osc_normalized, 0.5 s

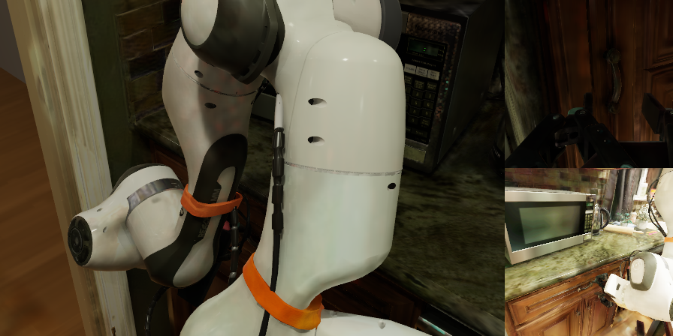R 469 145 -76, 66 -54 -53, -38 37 -85, 53. Camera -357 15 671, 81 10 -57, 12 -99 0

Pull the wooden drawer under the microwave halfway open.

[0.066, -0.041, -0.112, -0.099, -0.048, 0.055, -0.20]
